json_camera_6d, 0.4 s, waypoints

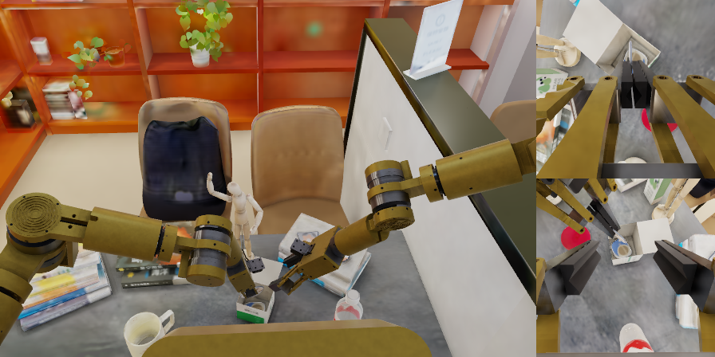R 31 223 956, -46 42 78, 47 -63 62, 59. L -43 273 1014, 13 51 85, 37 77 -52, 2. Camera 1014, 1 -76 -65
{"right": {"position": [0.031, 0.223, 0.956], "rotation": [-0.754, -0.650, -0.095, 0.467, -0.631, 0.620], "gripper": 0.059}, "left": {"position": [-0.043, 0.273, 1.014], "rotation": [0.921, -0.381, 0.085, 0.367, 0.771, -0.521], "gripper": 0.002}}

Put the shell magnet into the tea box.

{"right": {"position": [0.031, 0.223, 0.956], "rotation": [-0.754, -0.651, -0.095, 0.467, -0.631, 0.620], "gripper": 0.000}, "left": {"position": [-0.038, 0.284, 1.038], "rotation": [0.921, -0.380, 0.087, 0.367, 0.770, -0.521], "gripper": 0.000}}
